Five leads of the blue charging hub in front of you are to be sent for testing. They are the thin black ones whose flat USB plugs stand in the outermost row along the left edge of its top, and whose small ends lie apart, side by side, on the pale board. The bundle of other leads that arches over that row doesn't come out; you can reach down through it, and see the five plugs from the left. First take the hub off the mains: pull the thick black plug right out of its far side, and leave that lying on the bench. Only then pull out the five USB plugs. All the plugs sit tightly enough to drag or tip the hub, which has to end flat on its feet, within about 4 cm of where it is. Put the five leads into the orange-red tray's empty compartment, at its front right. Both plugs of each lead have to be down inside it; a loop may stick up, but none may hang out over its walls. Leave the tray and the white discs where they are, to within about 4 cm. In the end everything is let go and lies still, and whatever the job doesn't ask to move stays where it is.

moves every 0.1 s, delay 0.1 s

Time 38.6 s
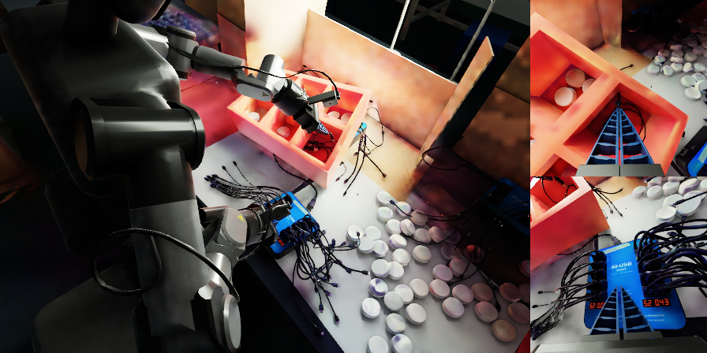C553 R509712369546571553549530418004e475627276 L553688438571570499499500400001e441621449

R498506495 L496520500
R498506495 L496514500
R498506495 L498507500
R498506495 L498504500
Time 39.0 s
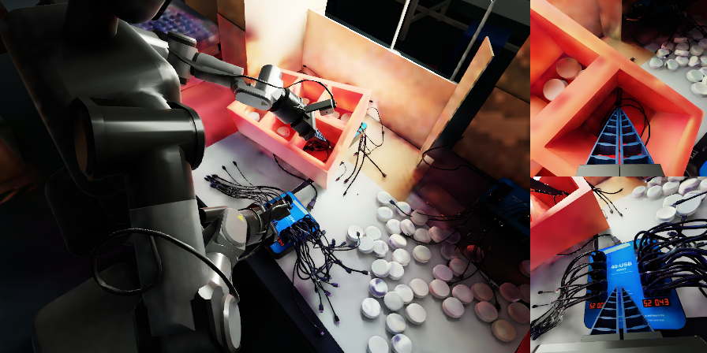C553 R509712369546571553549530418004e475627276 L552695438571570499499500400001e441624447

R498506495 L499502500
R498506495 L499502500
R498506495 L499502500
R498506495 L499502500
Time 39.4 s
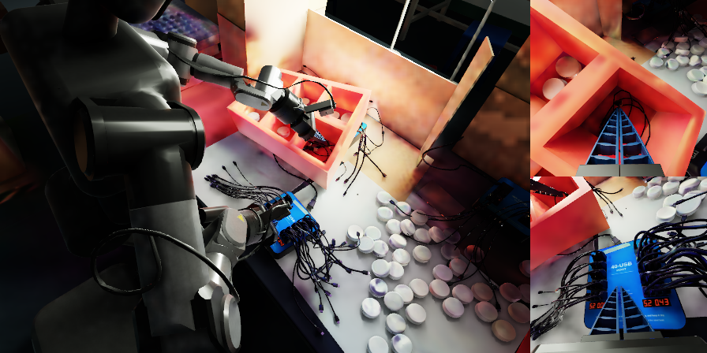C553 R509712369546571553549530418004e475627276 L551695438571570499499500400001e441624447

R498506495
R498506495
R498506495
R498506495
R498506495 L500499500500500500514
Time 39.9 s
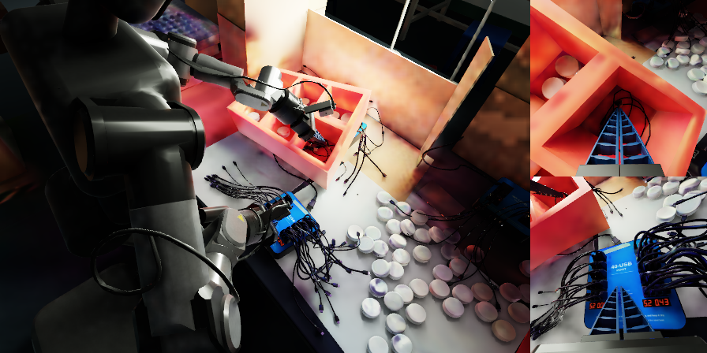C553 R509712369546571553549530418004e475627276 L551696438571571499499500400001e441624447

R498506495 L500499500500500500510
R498506495 L498490500500500500506
R498506495 L496481501
R498506495 L489463496
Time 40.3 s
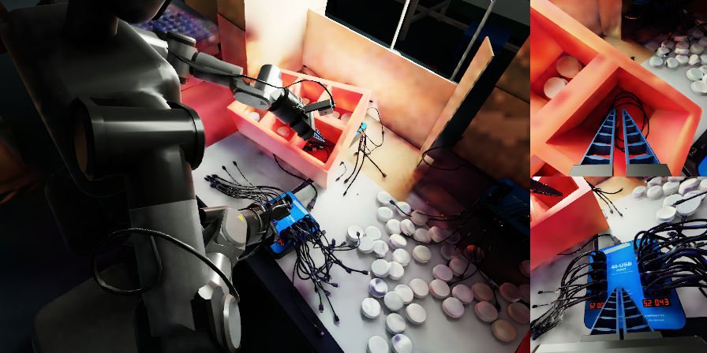C553 R509712369546571553549530418004e475627276 L550692438571571499498500400011e439623450

R498506495 L481450490
R498506495 L477461476501512501500
R498506495 L473480466502523504500
R498506495 L467493459503526506500
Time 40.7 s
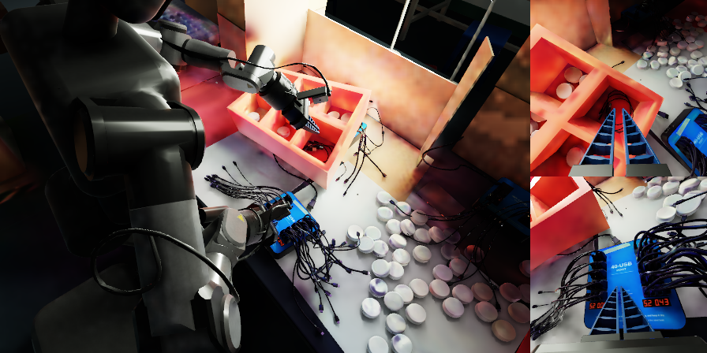C553 R509712369546571553549530418004e475627276 L542679430568572492487501401011e434620458

R498506495 L465497453503527506500
R498506495 L463500449503527506500
R498506495 L464500450503527506500e504498498
R498506495 L465503453503528506500e507501494
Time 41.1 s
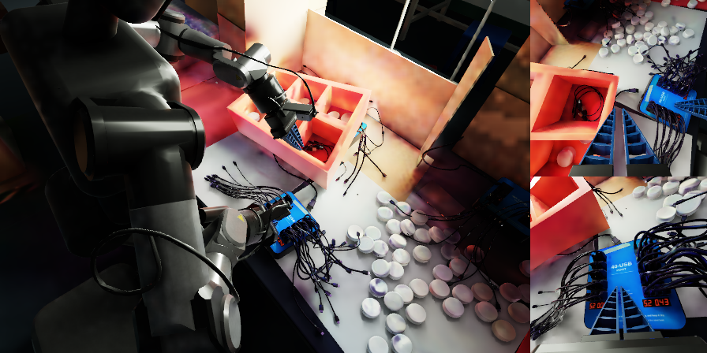C553 R509712369546571553549530418004e475627276 L525679408551580469444503417011e434615461

R498506495 L468505455502527506500
R498506495 L468514459502521505500
R498506495 L469523462502515504500
R498506495 L471533470502511503500
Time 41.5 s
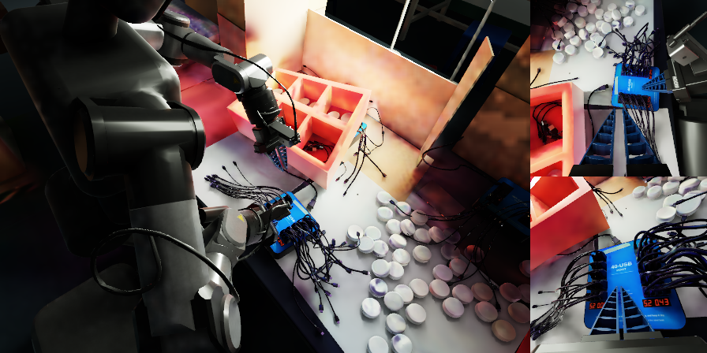C553 R509712369546571553549530418004e475627276 L514683393535584458423501437011e436616458

R498506495 L476537478502508502500
R498506495 L482536487501504501500e493521488
R498506495 L488532491501503501500e493520488
R498506495 L493529495
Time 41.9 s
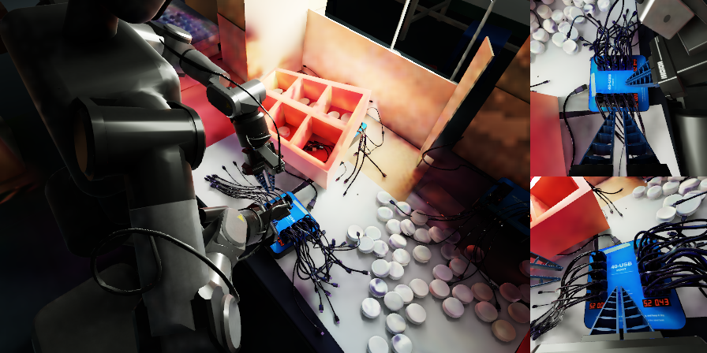C553 R509712369546571553549530418004e475627276 L505697385529585457416501445011e435623454

R498506495 L497526497
R498506495 L498519500
R498506495 L499512500
R498506495 L500505500
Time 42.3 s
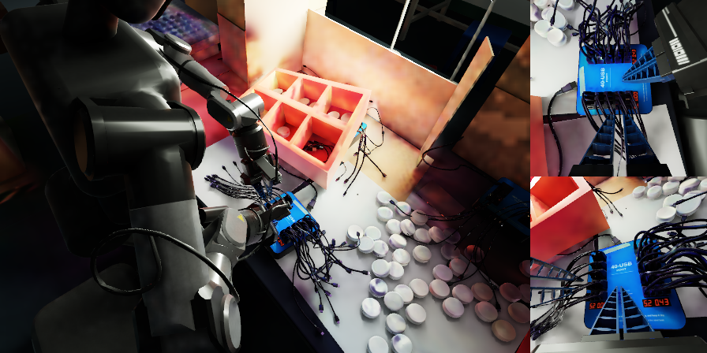C553 R509712369546571553549530418004e475627276 L504706384528586457416500446011e434627450

R498506495
R498506495
R498506495
R498506495
R498506495
R498506495
R498506495
R498506495 L500500499500500500488
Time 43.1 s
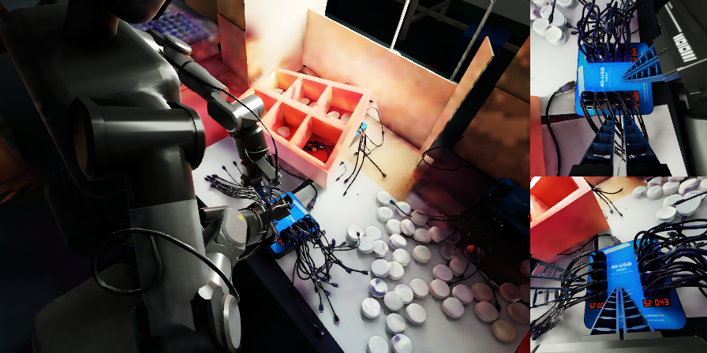C553 R509712369546571553549530418004e475627276 L504707384528586457416500446011e434628450

R498506495 L499500499500499500488
R498506495
R498506495
R498506495 L500497499
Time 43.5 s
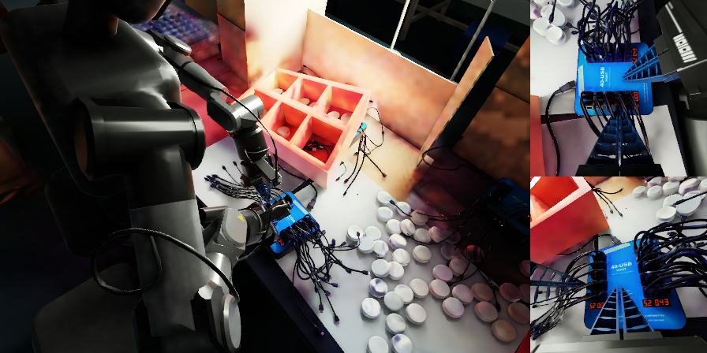C553 R509712369546571553549530418004e475627276 L504707384528586457416500445002e434628450

R498506495 L500495498
R498506495 L502491498
R498506495 L503488497
R498506495 L503482497
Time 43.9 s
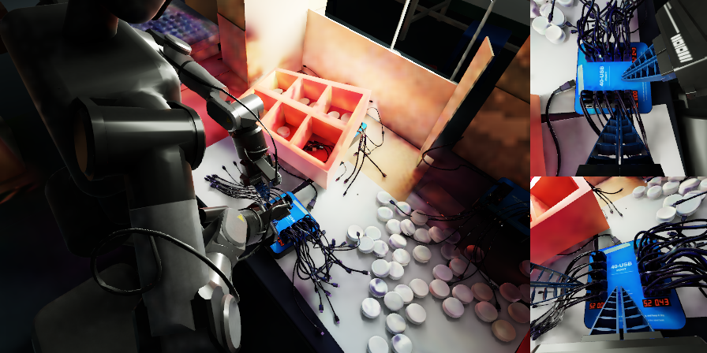C553 R509712369546571553549530418004e475627276 L503705384528586458416500445001e434627451

R498506495 L501478498
R498506495 L500480503
R498506495 L500481503
R498506495 L500487503
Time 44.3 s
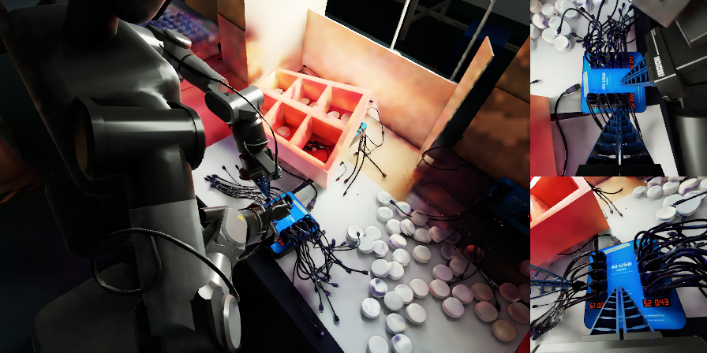C553 R509712369546571553549530418004e475627276 L503698383528586457416500445001e435625452

R498506495 L501491502
R498506495 L501495502
R498506495 L501497501
R498506495
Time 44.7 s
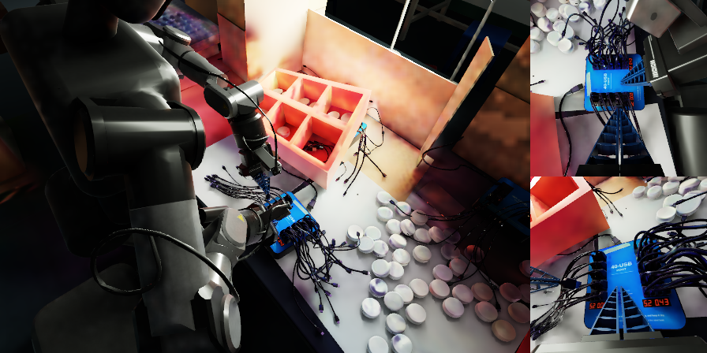C553 R509712369546571553549530418004e475627276 L503695384528586457416500446001e435624454

R498506495
R498506495
R498506495
R498506495
R498506495
R498506495
R498506495 L503492502499498499499
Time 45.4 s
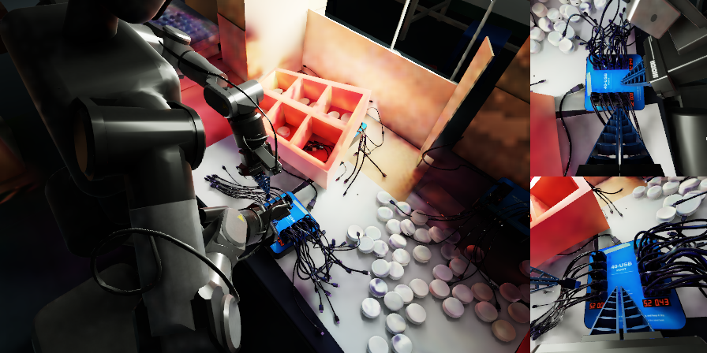C553 R509712369546571553549530418004e475627276 L503695384528586457416500445001e434623455

R498506495 L505484504499496499499
R498506495 L510465510499492498499
R498506495 L514450513499489497499
R498506495 L518441516499487496499
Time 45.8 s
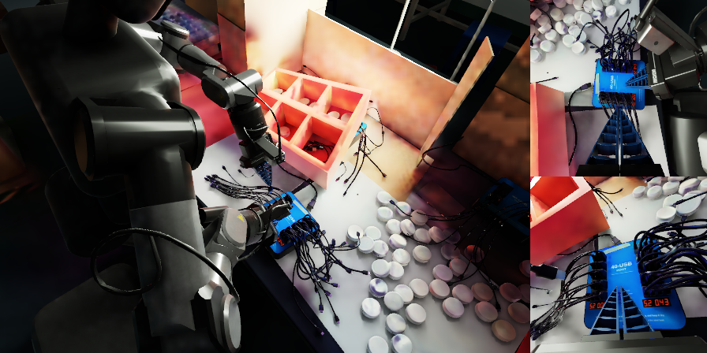C553 R509712369546571553549530418004e475627276 L506685387533585459422500437001e434620457

R498506495 L519439517498487496499
R498506495 L522439520498486495499e503483509
R498506495 L524441522498484495499e505482507
R498506495 L526442524498482495499
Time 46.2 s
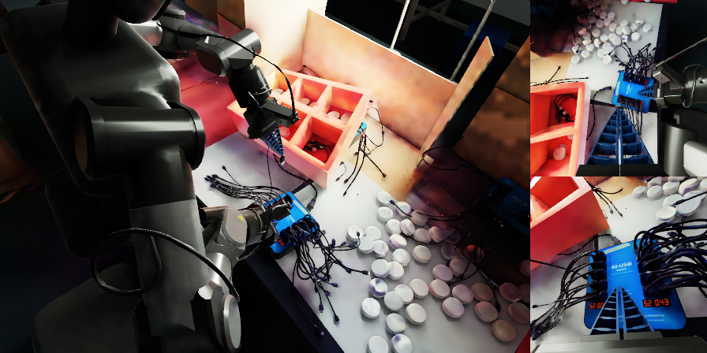C553 R509712369546571553549530418004e475627276 L514661395546582465437502422002e436612462

R498506495 L527443526498481494499
R498506495 L529445528498481494499
R498506495 L530448530498480495499e510465504
R498506495 L534456534498480495499e510464503
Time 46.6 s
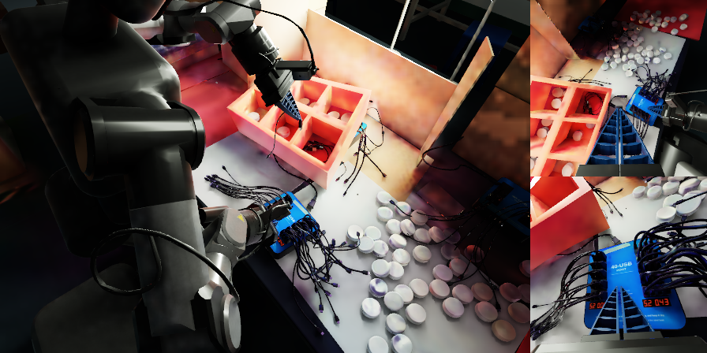C553 R509712369546571553549530418004e475627276 L525638406560577478463502407002e439603463

R498506495 L536463536499482495499
R498506495 L537479538499485496499
R498506495 L539489538499488497499
R498506495 L537506538498489498499e507496494
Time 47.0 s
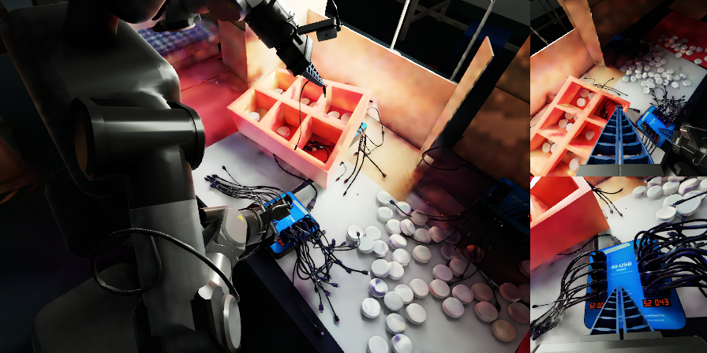C553 R509712369546571553549530418004e475627276 L542625424569572493488502401002e443593463

R498506495 L537515537498488497499e508501492
R498506495 L527532530499493499499
R498506495 L520542520
R498506495 L514552513
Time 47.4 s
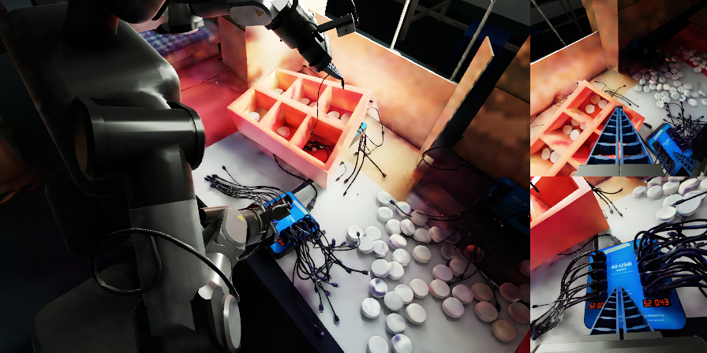C553 R509712369546571553549530418004e475627276 L554632435572570499498500400002e445595460

R498506495 L511554508
R498506495 L511555502
R498506495 L513556501
R498506495 L499556499
